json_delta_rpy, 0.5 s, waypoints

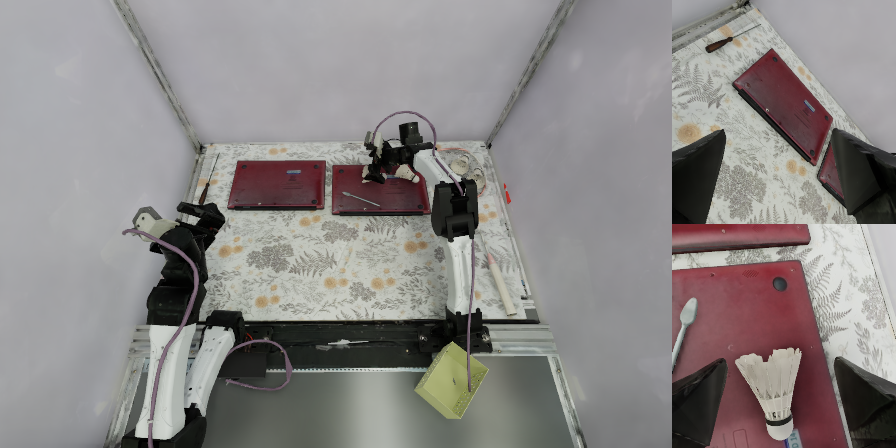R 567 -90 91, 29 82 -49, 96 -21 21, 86. L 220 344 314, 90 38 -22, 43 -66 61, 87. Camera -185 6 982, 50 2 -86, 0 -100 -2

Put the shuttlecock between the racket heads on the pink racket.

{"right": {"position": {"x": 0.7, "y": 4.6, "z": -30.0}, "rotation": {"roll": -0.3, "pitch": 0.0, "yaw": 1.0}, "grip": 1.00}, "left": {"position": {"x": 0.0, "y": 0.0, "z": 0.2}}}
